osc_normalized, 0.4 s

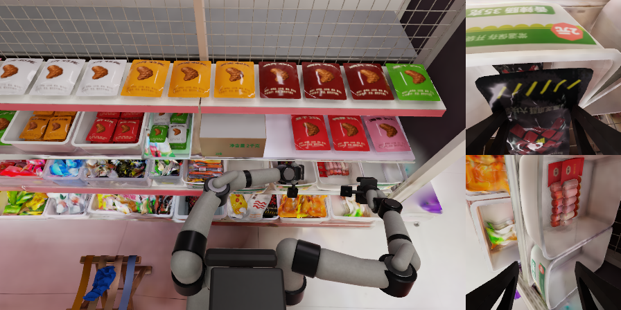R 383 -508 414, 62 0 -79, 79 0 62, 59. L 479 -216 363, 52 13 -85, -7 99 10, 62. Camera -156 21 1486, 54 1 -84, 3 -100 1

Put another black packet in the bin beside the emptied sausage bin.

[0.000, 0.000, 0.000, 0.000, 0.000, 0.000, -0.34, 0.060, -0.128, -0.322, -0.017, 0.251, 0.011, -0.22]
